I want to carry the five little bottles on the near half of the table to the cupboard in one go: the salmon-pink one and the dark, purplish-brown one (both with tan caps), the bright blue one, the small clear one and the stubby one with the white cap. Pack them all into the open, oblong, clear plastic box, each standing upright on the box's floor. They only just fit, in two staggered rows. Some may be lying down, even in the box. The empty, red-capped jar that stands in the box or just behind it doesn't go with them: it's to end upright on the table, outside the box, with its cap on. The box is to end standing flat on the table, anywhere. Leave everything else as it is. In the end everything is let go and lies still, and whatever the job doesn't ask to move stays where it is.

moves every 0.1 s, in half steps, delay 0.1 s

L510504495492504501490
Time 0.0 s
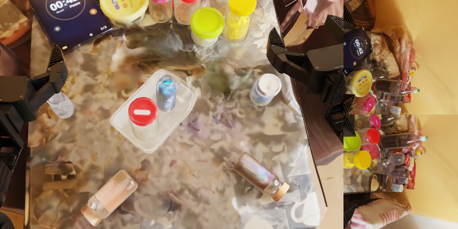C571 R554629341478530593597499524094e579655223 L442625330506525597600499494095e441656211

L521510489482508501490
L550514475480516505491
L539504481482510503500
L540518473466510506500e358440585
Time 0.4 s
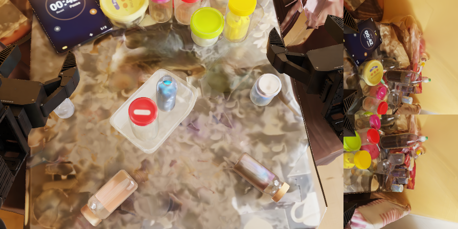C571 R554629341478530593597499524094e579655223 L451629326514537592599500485084e435654218

L565530454449514509500e313406594
L599542424435522512500e295374605
L617570398419524517500e305352623
L621602376402524524500e316314646
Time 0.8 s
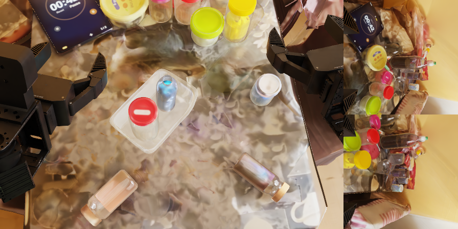C571 R554629341478530593597499524094e579655223 L464628326522541589597501476084e421648225

L599624372394522533500e341294658
L564642380391516545500e385290661
L512634411411506548500e432330624
L484604447437498542500e468380584
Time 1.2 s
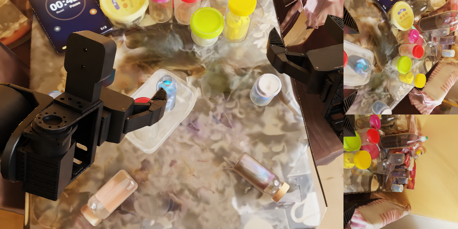C571 R554629341478530593597499524094e579655223 L488638311533572561591495458084e404628244

L481550483472498524500e491440542
L494512500495500508500
hold
hold
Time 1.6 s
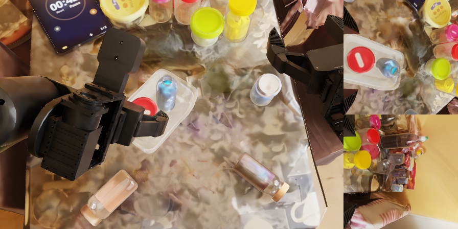C571 R554629341478530593597499524094e579655223 L486647306521587546591499459084e401615253

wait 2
L498514502
L498526504
L502552506e491496491
L505572512e492500493
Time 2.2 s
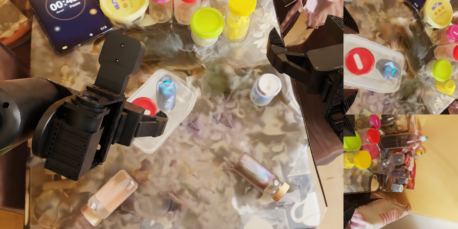C571 R554629341478530593597499524094e579655223 L486651308521586546592500460084e401616252

L503568512
L505558508
L506542504
L504530500
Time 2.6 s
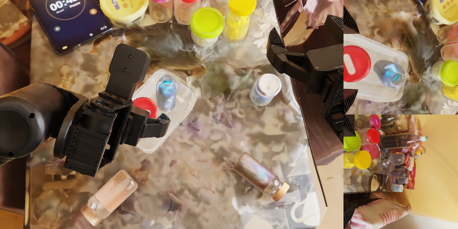C571 R554629341478530593597499524094e579655223 L486664311520586546592500460084e401618251

L504514498e498494502
L504506496e496490504
hold
hold
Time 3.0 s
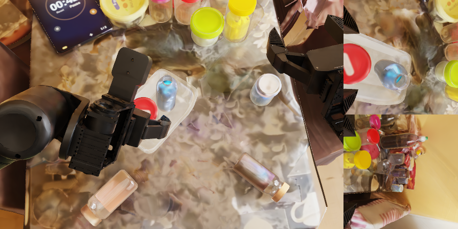C571 R554629341478530593597499524094e579655223 L486667311520587546592500460084e401618251

hold
hold
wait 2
L500498500500500500460
L500498500500500500460
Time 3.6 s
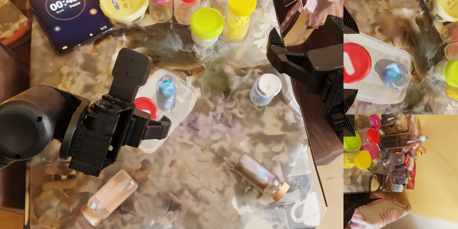C571 R554629341478530593597499524094e579655223 L487666311520587546591500460081e401618251

L500500500500500500460
L500502500500500500460
L500476500500500500460
L500450500500500500460e493464518
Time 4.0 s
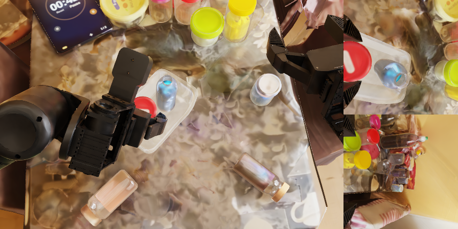C571 R554629341478530593597499524094e579655223 L487665310520587545591499460062e400615252

L499410508e490442529
L495388508
L475400540504490500490
L453422573504480500490
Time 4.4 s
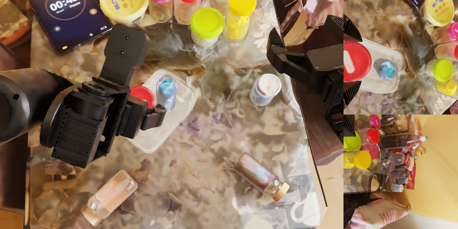C571 R554629341478530593597499524094e579655223 L486649311520587545592499460062e399607256

L429454598504476500490e485440509
L419476609504476500490e485444507
L421522597502476502490
L439560580500480502490
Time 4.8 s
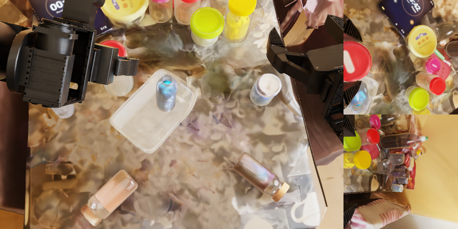C571 R554629341478530593597499524094e579655223 L472642330513586549597500476062e397598258

L463594544496486500490
L483604521498492500490
L496586504
L500562498
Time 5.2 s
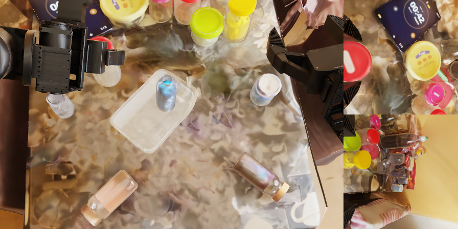C571 R554629341478530593597499524094e579655223 L465659339508586550599500484062e398603257

L502536500
L502526498
L504510500
L502504500
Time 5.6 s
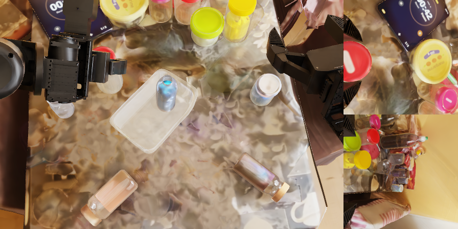C571 R554629341478530593597499524094e579655223 L465666339508586550599500484062e398607256

hold
hold
R500506496494498500479 L502500500500500500514
R500510494488498497479 L502500500500500500507
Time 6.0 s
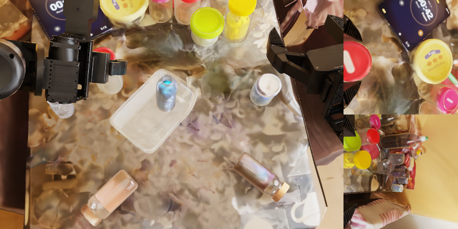C571 R554630341477532592597499524093e579655224 L465667339508586550599500484063e399607256

R501520484482496495483 L502500500500500500505
R498534476474494492492e560482532
R500556466469494490500 L500480500
R515584451457494487500e640446531 L500460500
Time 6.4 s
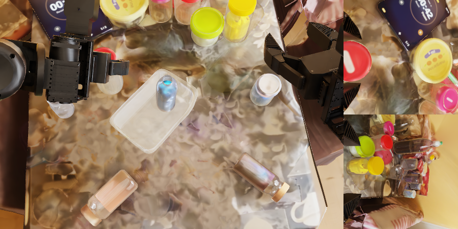C571 R551635338475543587596499528074e583653230 L465666339508587549599500485069e398606256

R518600435449492485500e630442531 L510438497506512498500
R523610427443492484500e628436529 L519428489508522499500
R524602433445492484500e624428530 L546432469512536497500
R526592444449494485500e614424532 L571438453516546493500
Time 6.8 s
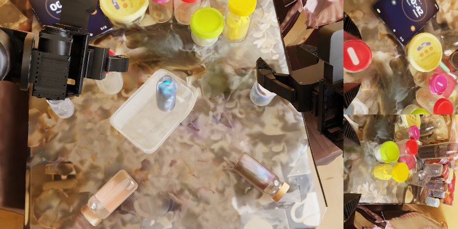C571 R550650330474564572594500535073e600646235 L470653336517584552595500469069e397602256

R522570467463498487500e583438524 L582450439515546493500
R513542493485498491500 L586454438515544493500
R498516496 L580464443512536495500e508514505
R500504500e530474498 L567474450508526497500e515520509
